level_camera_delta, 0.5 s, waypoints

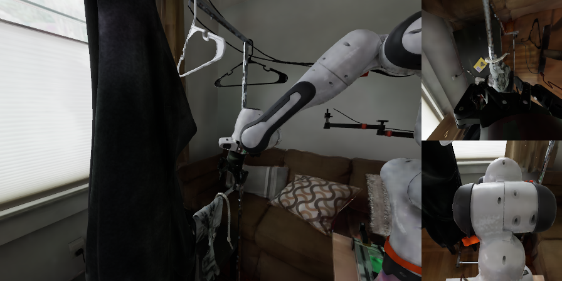R 77 332 705, -23 96 16, 70 28 -66, 71. Camera 840, 0 19 98, 100 -1 0

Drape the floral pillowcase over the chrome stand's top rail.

R475513520506486499501
